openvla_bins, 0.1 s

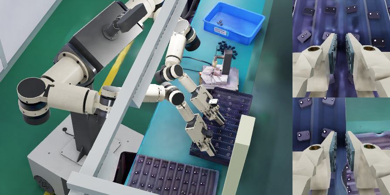R 268 222 1990, 49 71 51, -31 69 -65, 11. L 325 99 2108, 64 67 38, -33 68 -65, 11. Base. Head 0 60. Camera 1761, 0 -69 -72

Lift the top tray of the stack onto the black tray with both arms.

128 128 128 128 128 128 0 128 128 128 128 128 128 0 129 125 126 128 128
